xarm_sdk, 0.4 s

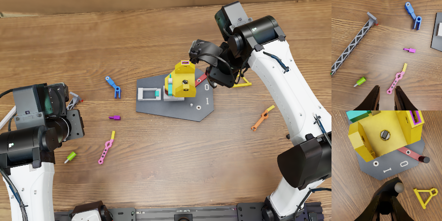R 367 -91 206, 12 25 -96, 91 -41 1, 13. L 246 286 237, 44 6 -89, 15 -99 0, 17. Camera 34 27 900, 33 2 -94, -4 -100 -4
right.set_servo_cartesian([366.7, -91.1, 205.8, 179.6, -15.8, 65.6])
right.set_gripper_position(115)
left.set_servo_cartesian([246.1, 286.1, 236.6, 179.7, -26.7, 8.5])
left.set_gripper_position(152)

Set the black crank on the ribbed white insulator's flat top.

right.set_servo_cartesian([397.3, -29.9, 205.5, 178.4, -16.3, 80.4])
right.set_gripper_position(0)
left.set_servo_cartesian([246.3, 286.1, 236.8, 179.8, -26.7, 8.5])
left.set_gripper_position(141)
